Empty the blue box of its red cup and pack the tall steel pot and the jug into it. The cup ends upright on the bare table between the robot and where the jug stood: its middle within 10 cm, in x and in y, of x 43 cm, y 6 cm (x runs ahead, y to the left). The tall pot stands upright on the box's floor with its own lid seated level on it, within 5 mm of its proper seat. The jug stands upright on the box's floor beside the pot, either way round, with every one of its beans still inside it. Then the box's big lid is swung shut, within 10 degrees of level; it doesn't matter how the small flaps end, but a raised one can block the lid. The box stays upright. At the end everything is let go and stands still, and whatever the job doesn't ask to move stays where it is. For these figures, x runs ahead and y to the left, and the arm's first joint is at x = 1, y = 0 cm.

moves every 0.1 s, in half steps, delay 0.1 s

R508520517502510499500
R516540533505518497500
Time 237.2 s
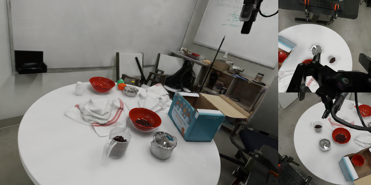C525 R568494367497595470435475428084e638409291

R524562550507528498500
R530574559507532496500
R532578562508534494500
R531576564510534494500
R529576563510534494500
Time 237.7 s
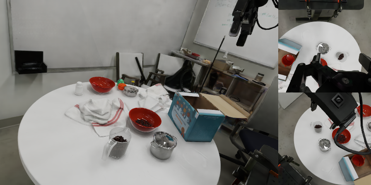C525 R573506377493596474423478440084e636409294

R532574562510536494500
R532574562510536494500
R532574562510536492500
R532574562510534492500
R532574562510534492500
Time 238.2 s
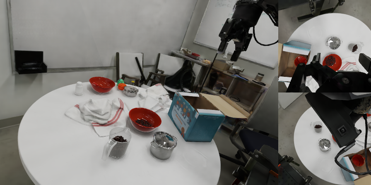C525 R578520388491598481411483457084e631409300

R533574564508534494500
R533574564508536494500
R531574564508536494500
R529576563508536494500
R527576563506536493490
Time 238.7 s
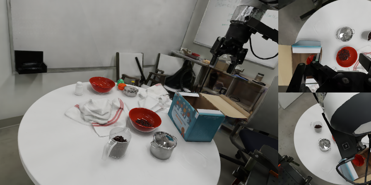C525 R584533399492599488404489475084e626410309

R525576562506536493490
R524574566504536493485
R523572570504536493493
R524572574504538493487
R524572576504538493493
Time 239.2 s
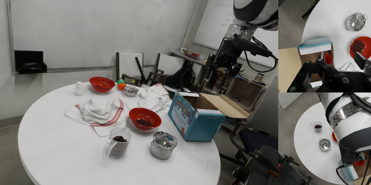C525 R589547409494600492400494496066e619414320

R526574577504536493488
R526574577504536491494
R526576577504536491488
R524576576504536491493
R516554560503526495494
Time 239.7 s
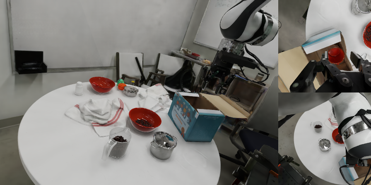C525 R595561419498600495402499517046e612420332

R514550557503524495493
R515544553505524495493
R515540553505524495494
R510532542503518497500
R509528537503516497493
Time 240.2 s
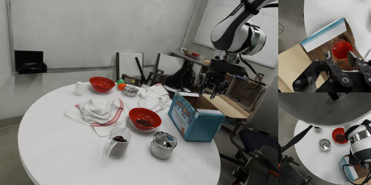C525 R598569426501600497405502530039e607427340

R508524535502514499493
R508522533502514499493
R509520531502512499500
R507518529502512499500
R505518528504512499500
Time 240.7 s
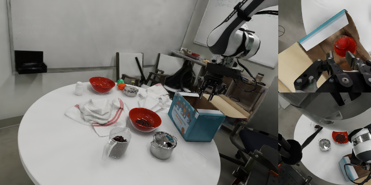C525 R599573430503600497407504536032e605430343

R506516526504510499500
R506516526502510499500
R505510522502508499500
R503506519502506499500
R500504515
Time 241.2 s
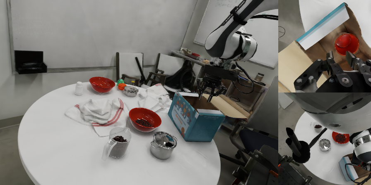C525 R600575432503600498408504539032e604432345

R501502513
R501500513
R501500513
R499500510
R499500506
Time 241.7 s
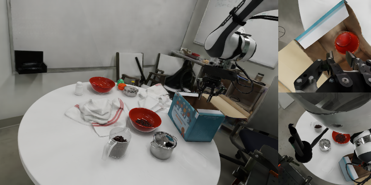C525 R600575433504600498408504540032e604433346

hold
hold
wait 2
R499524506
R497548512
R499574510
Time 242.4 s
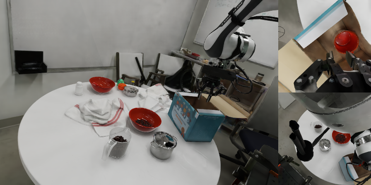C525 R600577434504600499409504541032e603435347

R498592508
R499602506
R499604506
R498598508
R498594508499496504500
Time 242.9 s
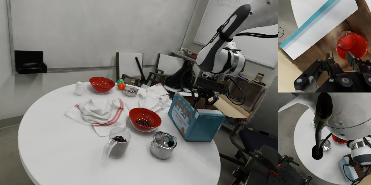C525 R600594434506600499410506542032e600445354

R496578509499496506500
R496566509499496506500
R497538503499496506500
R497514495500496506500
R495500495500496506500
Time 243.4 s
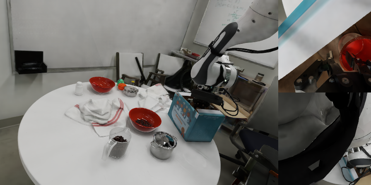C525 R601606434506600498410506542032e599453359

R493494494499496506500
R494494492499496506500
R496494493499496506500
R496494493499496506500
R496494493499496506500
R496492493
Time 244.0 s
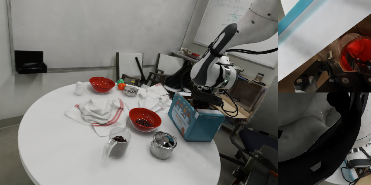C525 R600606434505600499409505542032e599454359

R498490493
R497490495500498502468
R500492494500500500468
R500494492500500500471
R500498492498500500480
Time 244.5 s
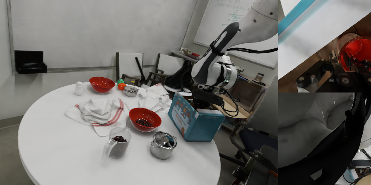C525 R600605434503600499409503541011e601453360

R501500494500500498489
R503502497500500498495
R505506495
R505508497
R503508497
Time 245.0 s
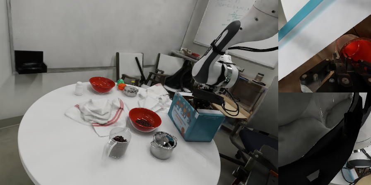C525 R600604434503600499409503541004e601451359

R503508497
R503508497
R503508497
R507488496
R510468494
R521444489
R533422486
R533398486
R528380487499498504496
R516360487499498506496
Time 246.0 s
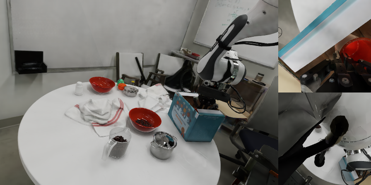C525 R605595432504600500409503542004e603444354

R504348491500498508496
R498340491502498509496
R496336491501498511496
R497348489502498509496
R498358491502498509496
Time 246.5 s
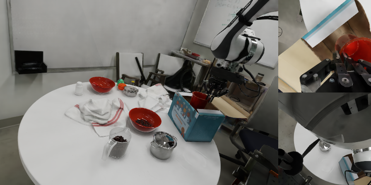C525 R606570432498600502409497542004e609429343

R500400492
R500438494
R501468496
R502484499
R501486502
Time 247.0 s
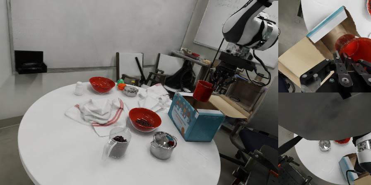C525 R605560430494600502409494541004e613422336

R502484509
R502484509
R500486508
R498488508
R498494508
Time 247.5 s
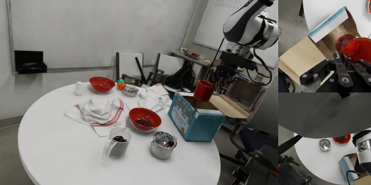C525 R606558430495600502409495540004e613422335

R499498506
hold
R500504502
R500504502
R500504502
R501504502
R501504502
R501504502
R501504502
R501504502
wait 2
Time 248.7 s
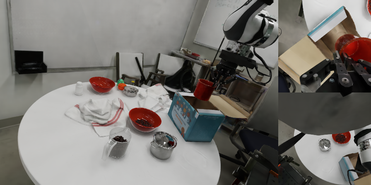C525 R606557431495600502409495541004e613422335

hold
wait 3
R488496476
R474492450
R459488426
R452482405
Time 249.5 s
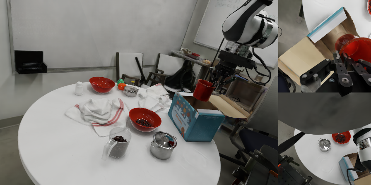C525 R604558429496600501409496541004e613421334

R450476396
R453474393
R454476389503502503496
R456480390505504503497
R456484392505504505496
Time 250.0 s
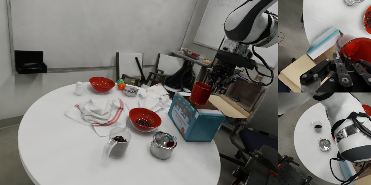C525 R594557412498600500409498541004e614416325

R456488392505502505496
R455492394505502505496
R453494393505502505496
R451498394505502505496
R451500394505502505496
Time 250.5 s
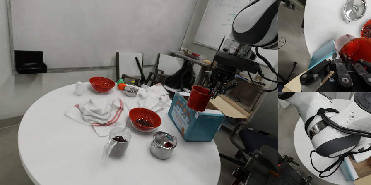C525 R586557396498600500410499543004e617413317

R450506396505502505496
R452508399505502505497
R453514401505500505497
R453518403504500507497
R454524404504502507497
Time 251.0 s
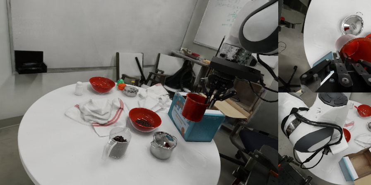C525 R576561380498600500410498543004e618411312

R456528406505502505497
R457536409503502505497
R458542413
R461552420
R462560422
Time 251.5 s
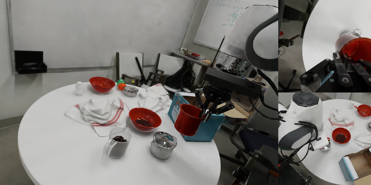C525 R568568364497600501410497543004e613412312

R464564425
R465568427503504503497
R466568429
R466568429
R468568430
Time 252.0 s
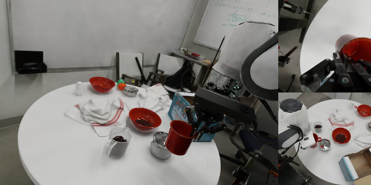C525 R561579351497600501410496544004e600417315

R468568432
R467572436501504502497
R465572442
R473556460
R478554472
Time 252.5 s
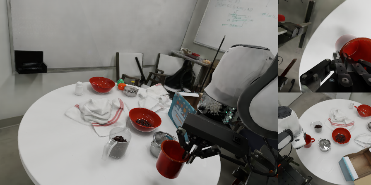C525 R556590340497600501410497544004e588424318

R484550481
R486546484
R487542484
R491536487
R494530490
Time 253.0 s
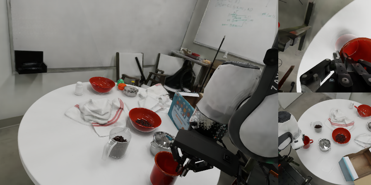C525 R553599336497600501410497544004e579432321

R498524493
R499520496
R499518496
R499514496
R499510496
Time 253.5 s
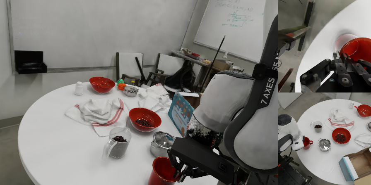C525 R553604336497600501410497544004e575437324

R501508494
R499504496
R499500496
R499498498
R499496498
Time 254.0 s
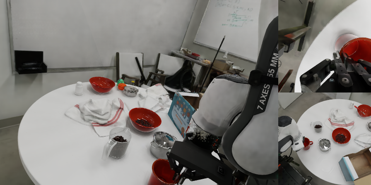C525 R554606336497600501410497544004e574439324

R499494496
R501496496
R505496497
R507496498
R508496500
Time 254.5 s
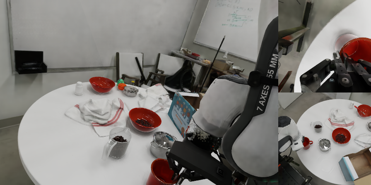C525 R553606335496600502411495545004e574439325

R506496500
R504496501
R500496500
hold
hold
hold
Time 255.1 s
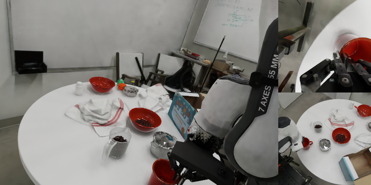C525 R554606335496600502411495546004e574439325

hold
hold
hold
hold
hold
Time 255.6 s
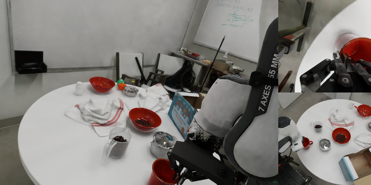C525 R553605335496600502411495545004e574439325

hold
hold
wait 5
R500500500500502500537
R498500500500502500537
R498500500500500500535
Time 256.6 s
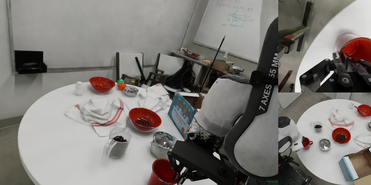C525 R553605335495600502411495545015e574439325

R499500498500500500525
R502472499500500500517
R504444501499500498508
R509430523499506498505
R511424544500514498505
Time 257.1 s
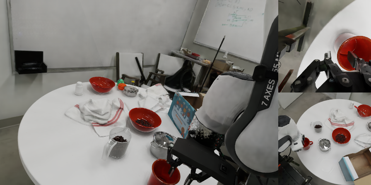C525 R553601336496600502412496546042e577435323

R517442570500520498510
R522464584500522498506
R524484591499522498511
R523498597499522498506
R517506601499522498509
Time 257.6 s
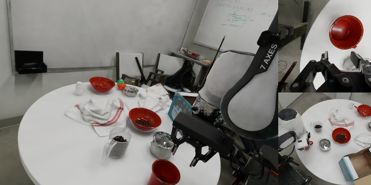C525 R557593349497600502419497558058e586427322

R513508602499522498500
R511510604499522498506
R511512604499522498500
R512514604499524498500
R514518605499526498500
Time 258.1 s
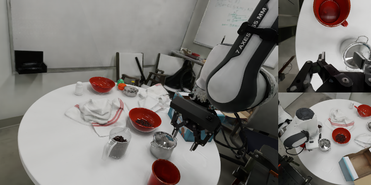C525 R560591365498600501428498570065e589427327

R511522579499520498500
R510524575499518498500
R507526568499518498500
R507526568499518498500
R506524557499514496500
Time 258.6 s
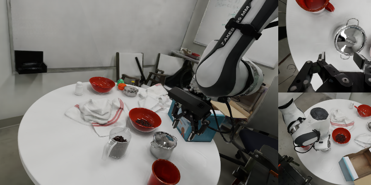C525 R562591376498600501436498577065e590429330

R507524551499512496500
R507524547501512496500
R505524545501512496500
R506524543500512498500
R506522541500510498500
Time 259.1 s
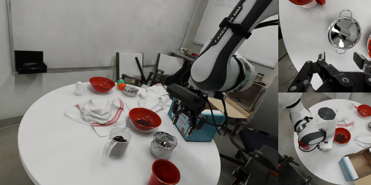C525 R563591382499600500441499581065e590430332

R509522539499510498500
R509522539499510496500
R509522537499510496500
R506522533501508496500
R504524526501506496500
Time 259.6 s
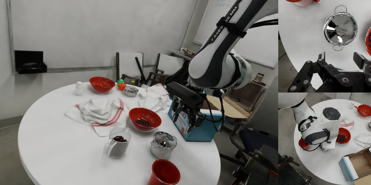C525 R563591386499600499444500583065e590431333

R505524520
R505522520
R505522520
R503522519
R504520517
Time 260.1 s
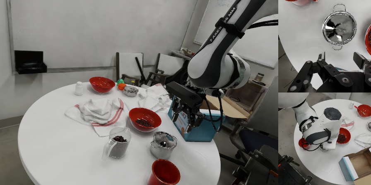C525 R563592387499600500445500584065e589432334

R503516511
R500508506
hold
hold
R499494498
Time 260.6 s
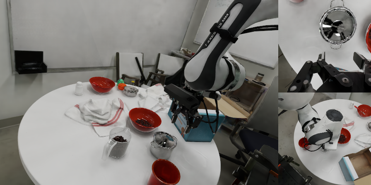C525 R564594389500600500446501584065e588434335

R501494496
R501496496
R503496497
R503496497
R503496497
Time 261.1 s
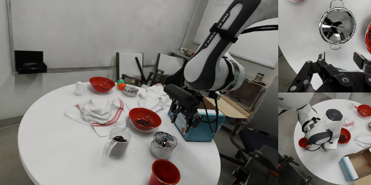C525 R564594389501600500446501584065e588434335

R503496497
R503496497
R503496497
R503496497
R501496496
R500496498
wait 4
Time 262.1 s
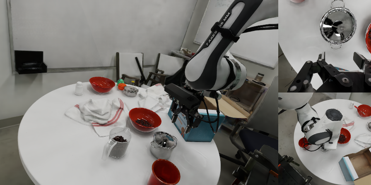C525 R564594388501600500446501584065e588434336

hold
R499520506
R499538510
R499562512500494500500
R497582514502490500500
R494590517501490502500
R491592518501492502500
R491584520
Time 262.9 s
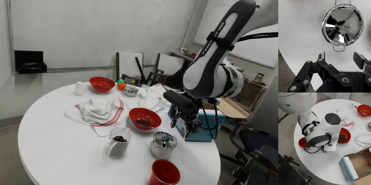C525 R565602388501600499444501583065e586439339

R489576520
R486554513
R486534507
R486522505
R488516507
